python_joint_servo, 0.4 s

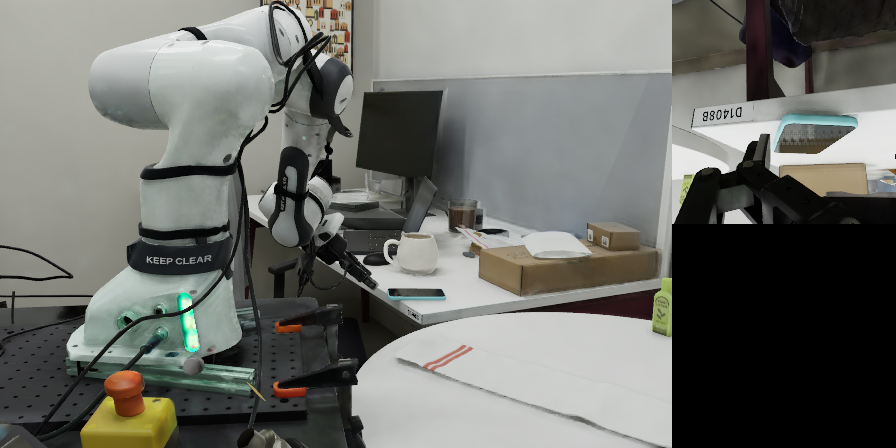R joints 58 72 19 -75 -94 122 134, 353 648 35, 76 2 -66, -2 100 0, 88. Camera 118 -830 486, 9 98 -20, 100 -10 0
arm.servo_j([1.017, 1.263, 0.328, -1.315, -1.645, 2.128, 2.347])
arm.gripper.move(0.088)

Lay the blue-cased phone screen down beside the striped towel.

arm.servo_j([1.034, 1.287, 0.319, -1.278, -1.650, 2.108, 2.343])
